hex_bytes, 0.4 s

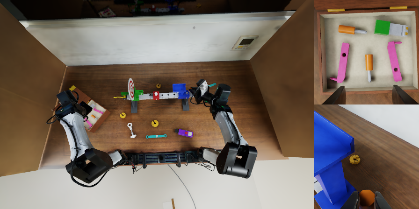R 204 691 354, -65 36 66, 70 -4 71, 14. L -438 713 215, -34 91 23, 57 0 82, 40. Camera 909, -1 94 35, 100 1 0

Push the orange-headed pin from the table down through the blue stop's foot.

8058057FC7F580C7FCFFF80080080080080080091B
